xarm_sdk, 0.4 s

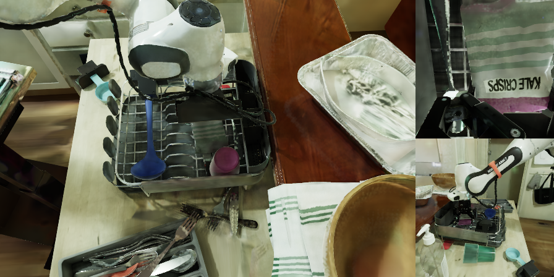R 715 178 74, 1 0 -100, -95 -30 -1, 78. Camera 816 -223 752, -10 45 -89, 97 22 0
arm.set_servo_cartesian([714.7, 178.3, 73.5, -179.4, 0.0, -72.6])
arm.set_gripper_position(789)

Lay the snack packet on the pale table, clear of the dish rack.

arm.set_servo_cartesian([717.0, 180.4, 74.1, -179.1, 0.1, -72.1])
arm.set_gripper_position(389)
